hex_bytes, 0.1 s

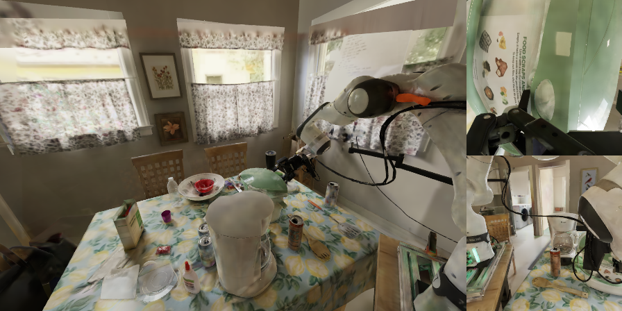R 209 454 799, -84 49 -24, -46 -87 -15, 88. Camera 662, -2 36 93, 100 7 0

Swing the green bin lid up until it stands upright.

8018907A582D7F5805000
